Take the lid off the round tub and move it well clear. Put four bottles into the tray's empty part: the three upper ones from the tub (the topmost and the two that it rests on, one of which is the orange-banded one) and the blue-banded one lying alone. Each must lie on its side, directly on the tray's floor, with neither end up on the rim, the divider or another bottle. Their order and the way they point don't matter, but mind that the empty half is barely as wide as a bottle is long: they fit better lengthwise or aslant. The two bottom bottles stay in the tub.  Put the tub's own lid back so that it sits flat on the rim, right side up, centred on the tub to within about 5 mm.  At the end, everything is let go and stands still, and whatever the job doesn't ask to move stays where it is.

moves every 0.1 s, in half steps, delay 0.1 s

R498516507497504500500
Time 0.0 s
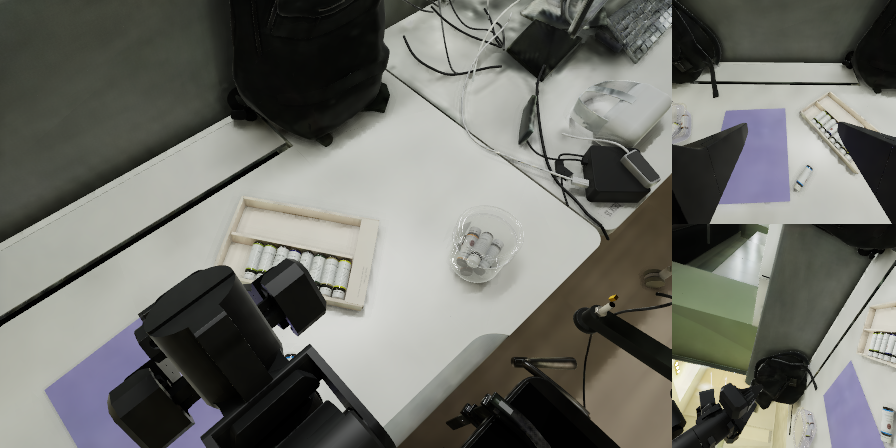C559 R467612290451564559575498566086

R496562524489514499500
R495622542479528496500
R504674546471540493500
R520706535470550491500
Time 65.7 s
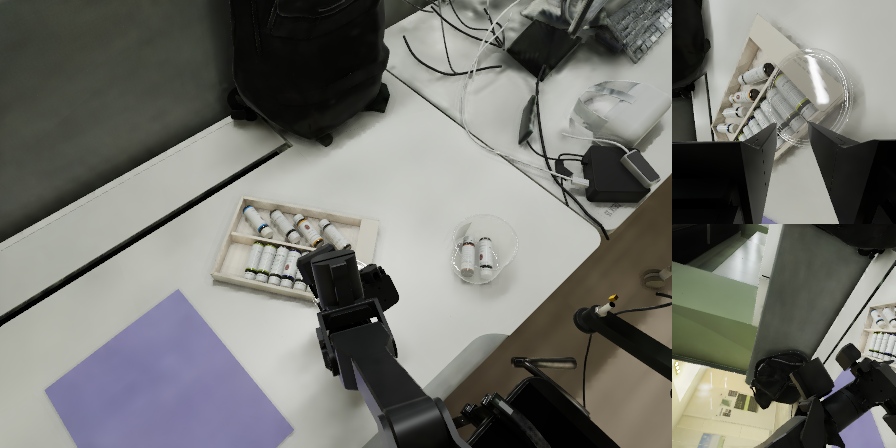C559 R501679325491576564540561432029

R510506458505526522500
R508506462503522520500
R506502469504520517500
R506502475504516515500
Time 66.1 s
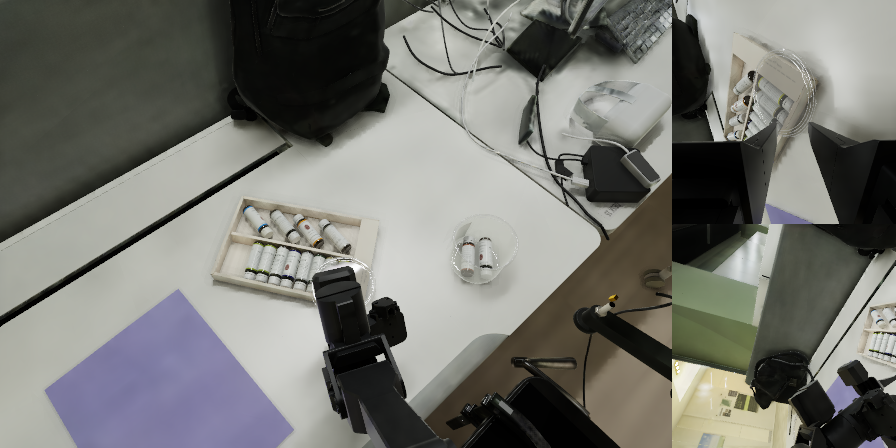C559 R503680317492573568519568429029

R505500483503512510500
R504502489502506506500
R501500494
hold
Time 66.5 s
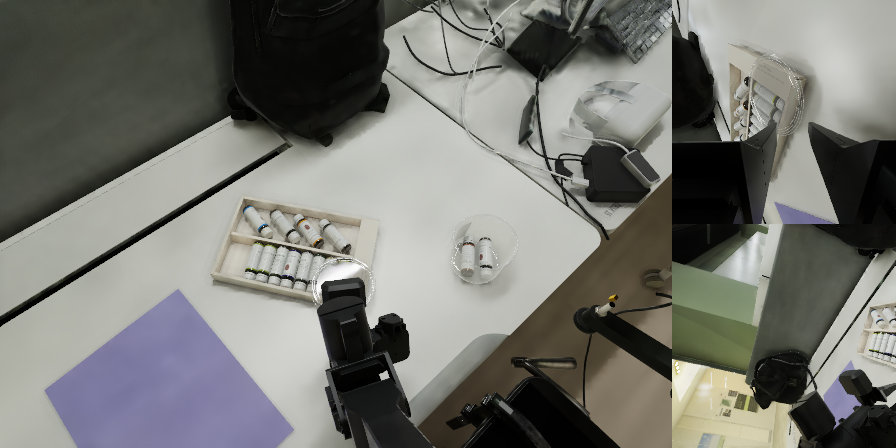C559 R503680314492571570510570429029

hold
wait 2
R505502506
R517502517
R519502521
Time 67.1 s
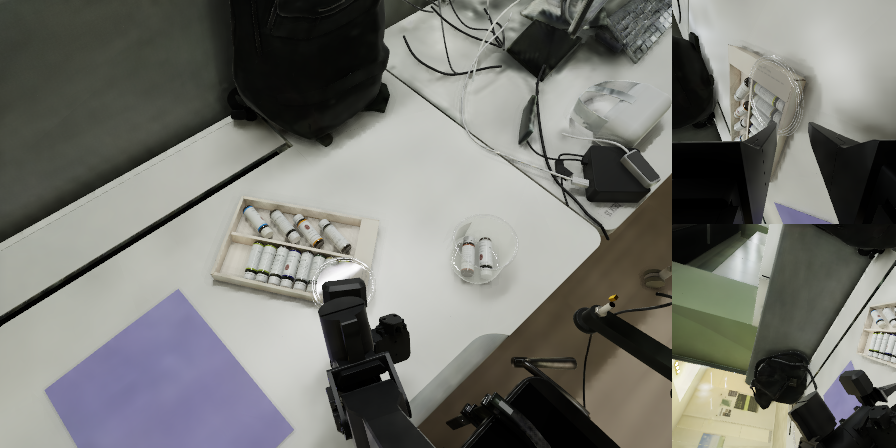C559 R504680315492571570509570429029

R510500512
hold
hold
hold
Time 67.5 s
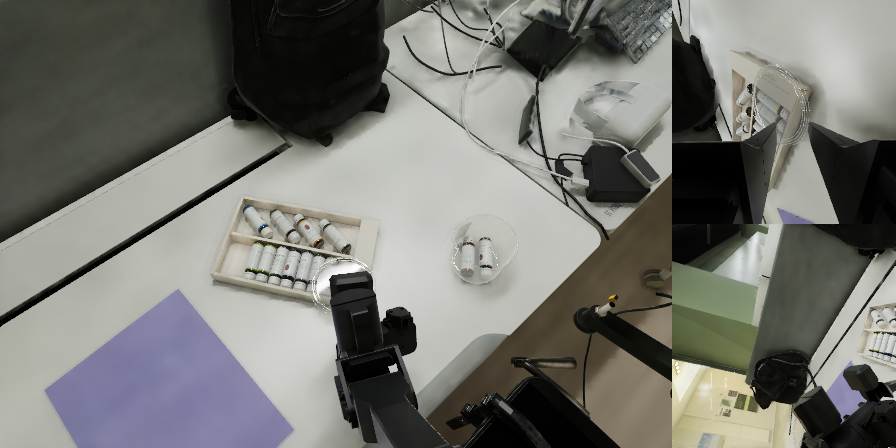C559 R506680317492571570509570429029

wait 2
R500512503500500500506
R498524504500500500506
R498530504
R497530505
R498522504
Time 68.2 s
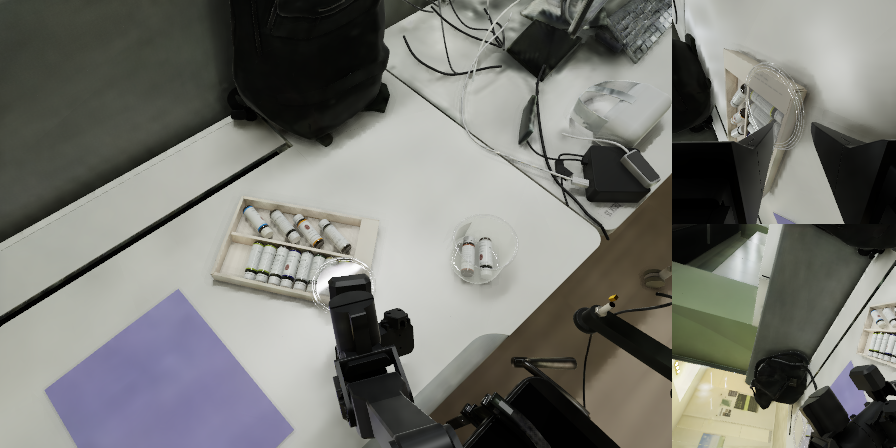C559 R506684318492571570509570429035

R499516511
R498514520
R497514528
R498510522
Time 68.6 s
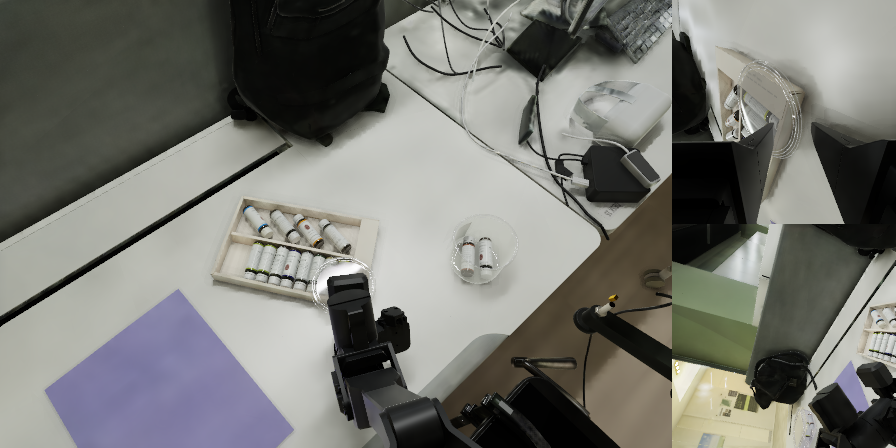C559 R505688321492571570509570429035

R498508514
R499504511
R498486514511500501500
R498468514520500502500
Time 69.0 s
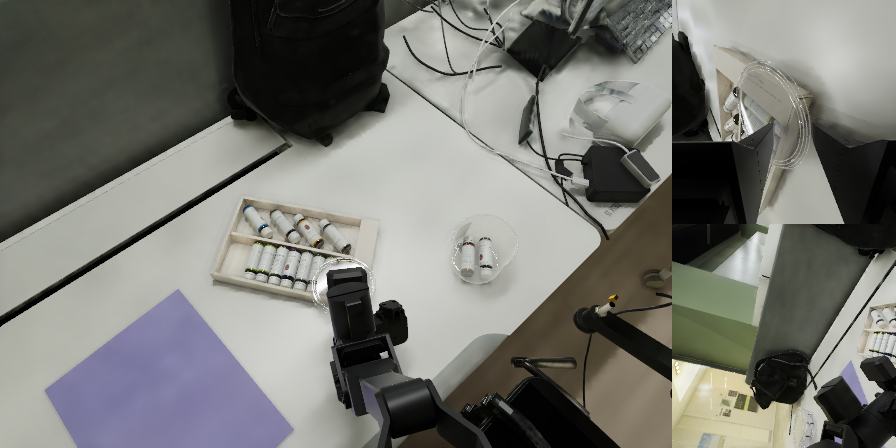C559 R505689324492571570509571430035

R498466507524500501500
R500470503525500503500
R500472500525500503500
R501472502525500503500
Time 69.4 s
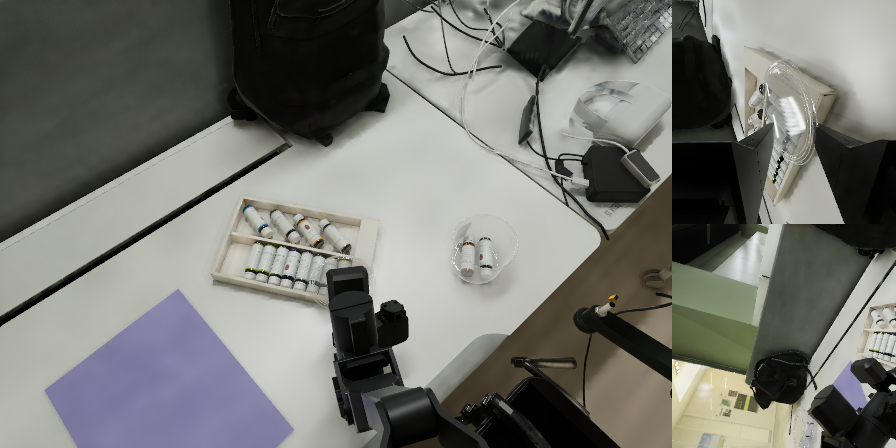C559 R505683325491558581508581443035

R500474503524500501500
R500474503522500502500
R500484500514500502492
R500494500506500501492
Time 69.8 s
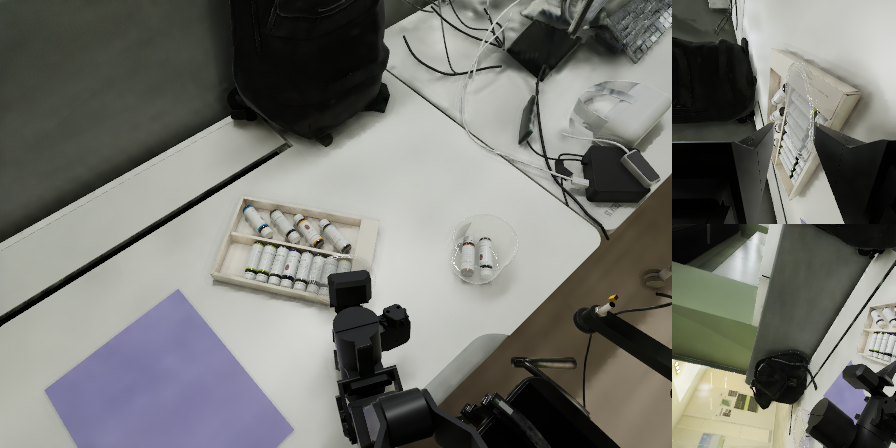C559 R505678326490544589507590456033

R499502498500500500485
R499502498500500500486
R500500500500500500492
R502500499500500500495
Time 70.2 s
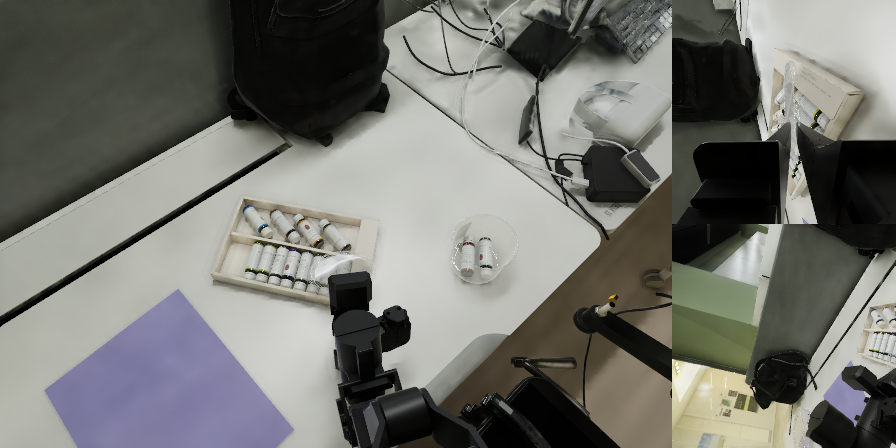C559 R505677326490543590507590458007

R500502500500500500492
R500500500500500500495
hold
hold
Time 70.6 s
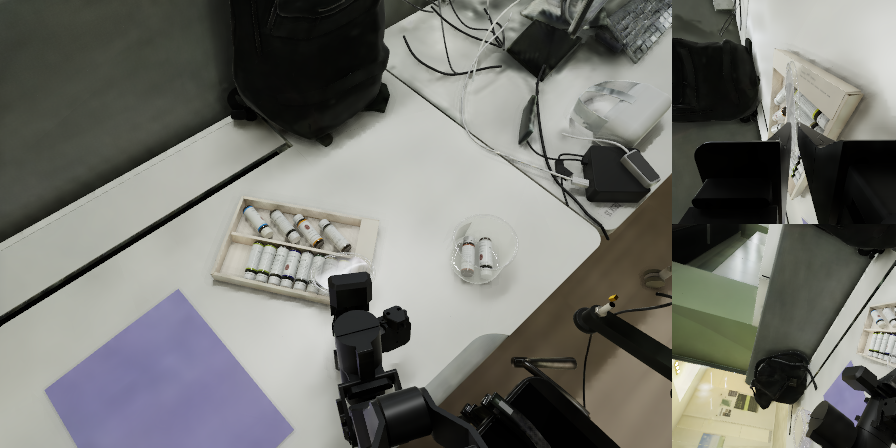C559 R505678326490543590507590457004

hold
R500480500500500500514
R500458500500500500496
R500468500500500500495
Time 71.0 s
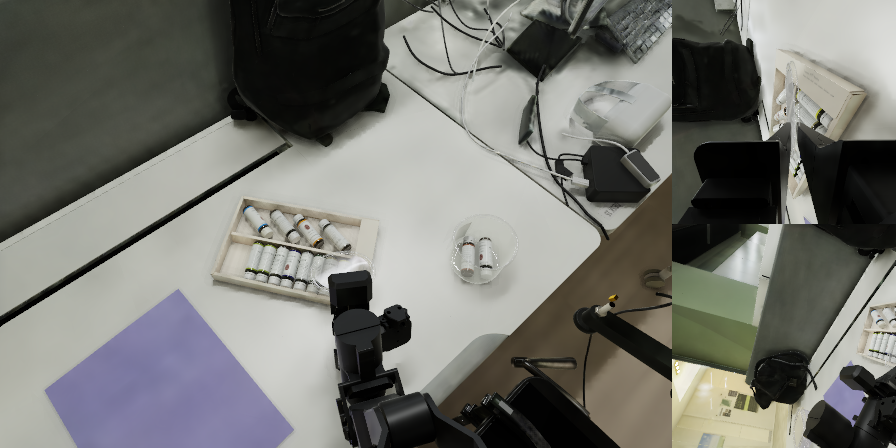C559 R505675326490543590507590457005

R500490500500500500494
hold
hold
hold
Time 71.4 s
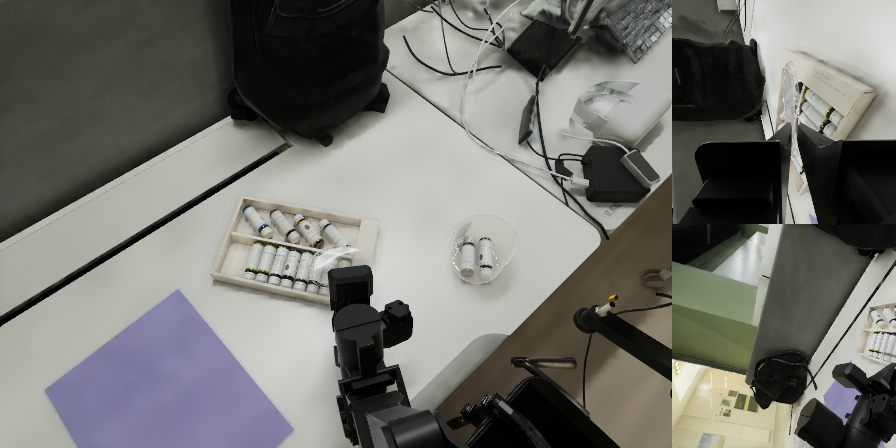C559 R505672326490543590506590458003

hold
R511496507
R540488524503506500497
R582480544503514500497
R622470559504520499497
R653464556504524499497
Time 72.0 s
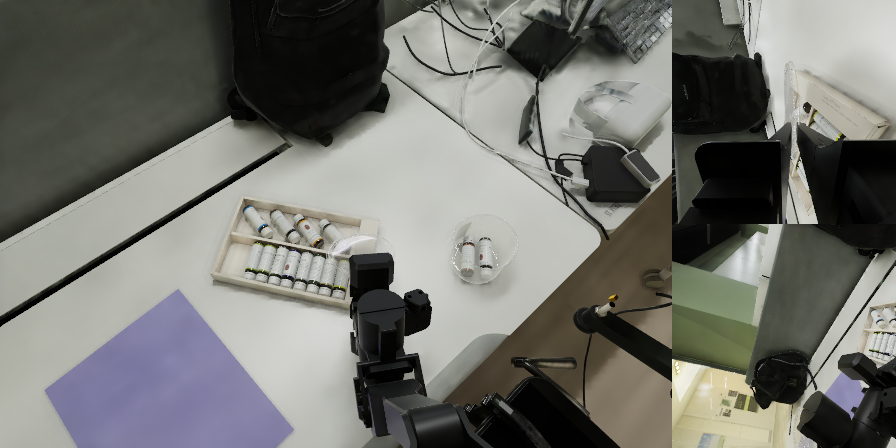C559 R512670331494542591504591458003

R673458546507524499497
R677454529507524499497
R665458514506520498497
R634466500503516497497
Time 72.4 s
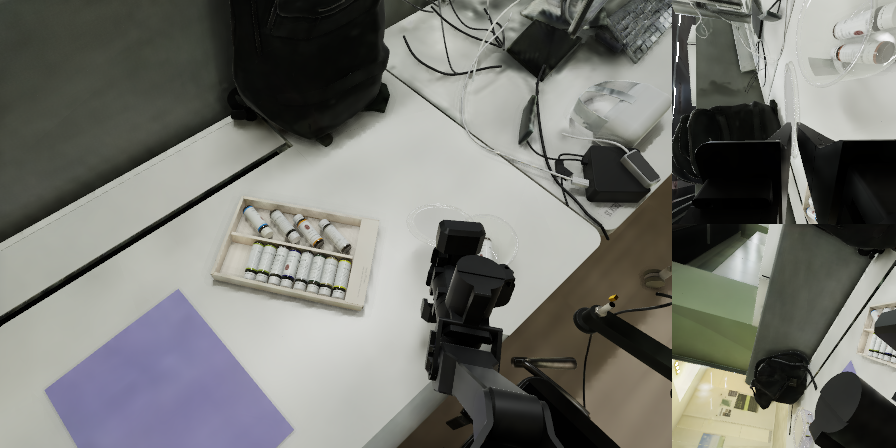C559 R546663340509538592497592462003

R584478496503510497497
R533492499
R506498501
hold
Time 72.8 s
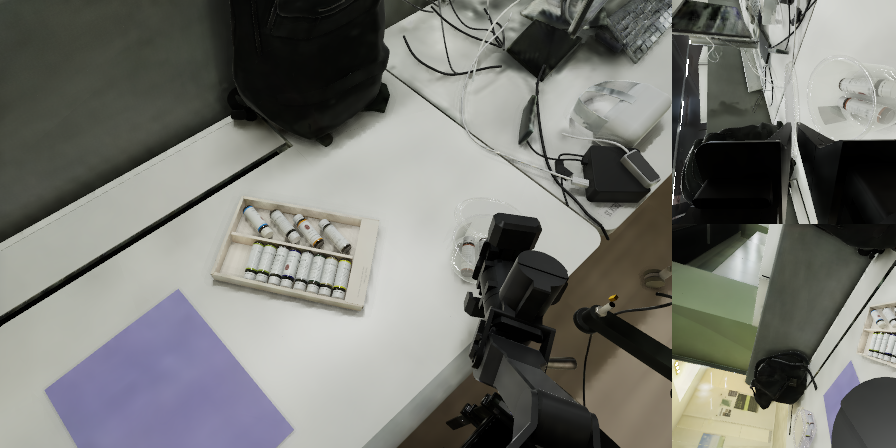C559 R564658340517536592495593464003

hold
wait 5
R503510497
R507522492
R508528488
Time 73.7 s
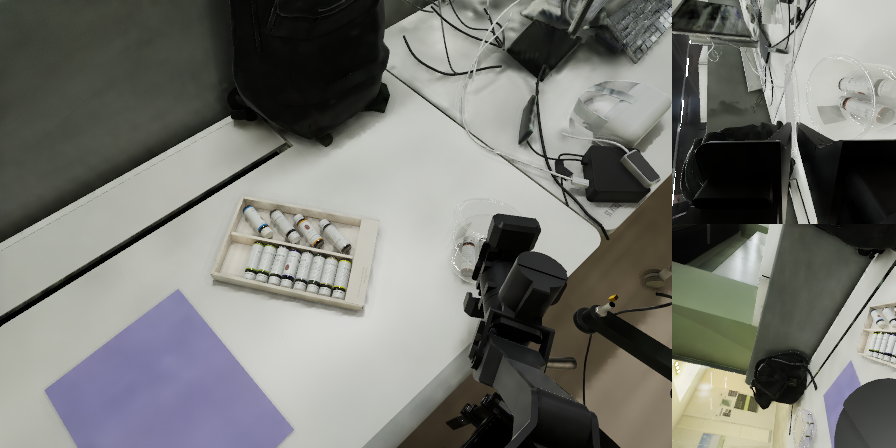C559 R564659340517536592495593464003

R508528488
R507528489
R507524492
R505520496
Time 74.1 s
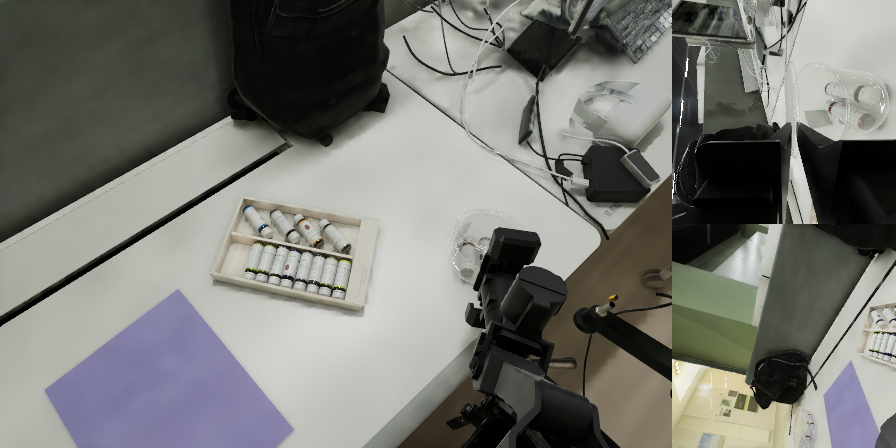C559 R566665338517536592495593464003

R503514500
R499514498491500502514
R499512498484500503506
R500512497480500503505
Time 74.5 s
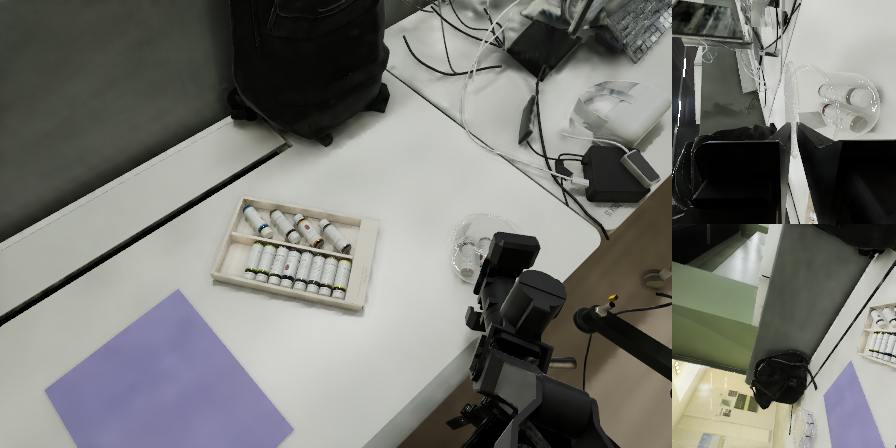C559 R566668337517539590495592461010

R502512499481500502494
R500512500480500503509
R501510502480502503507
R501510502480502503500
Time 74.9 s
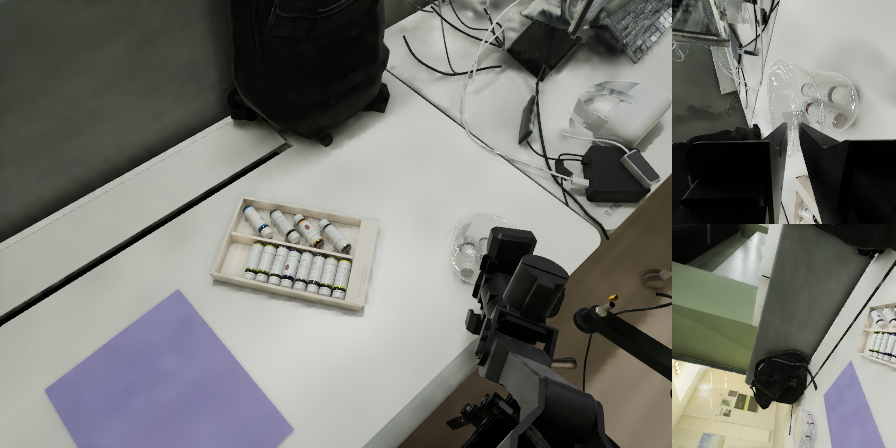C559 R566670337515552584493585448012

R502514499483500504500
R499506496488500502507
R499498496496500501507
R499496493
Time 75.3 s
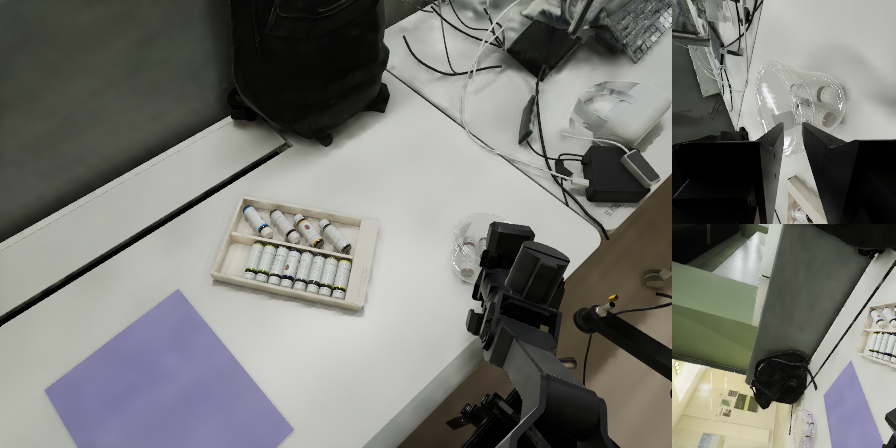C559 R566672336515561578491579440019

R498498491
R498504491500500500507
R501506494500500500507
R497502490500500500511
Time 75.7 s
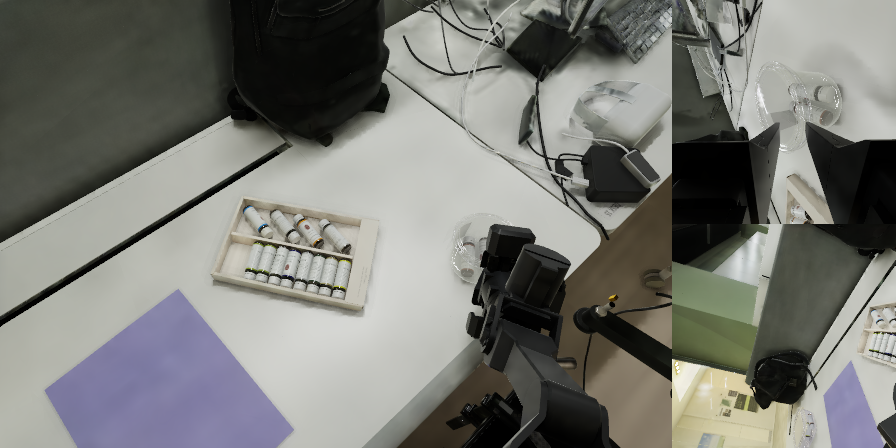C559 R566672335515561578491579440026

R496496485500500500506
R498456494500500500540
R502420506500500500540
R502438509502500499538
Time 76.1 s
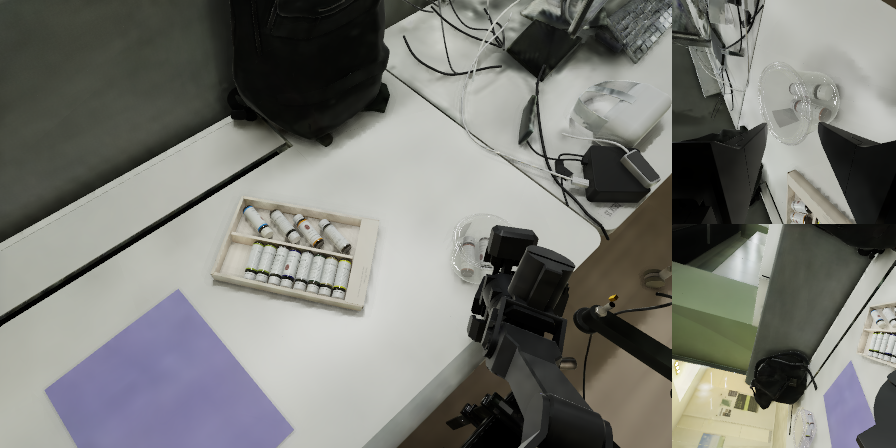C559 R565670333515561578491579440048

R500480503502500499516
R500504500
hold
hold
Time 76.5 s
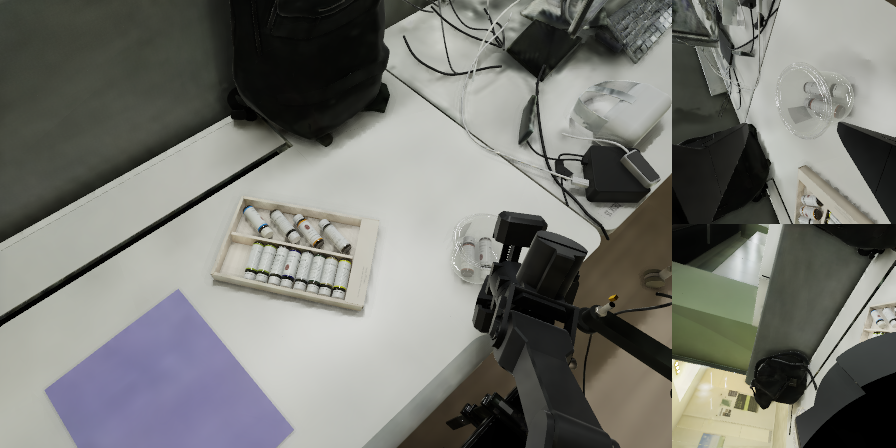C559 R566662334515560578491580440084

R501500502498500501500
R503500510496500501500
R507500518490500503500
R510496525487500503500
R512494531483502504500
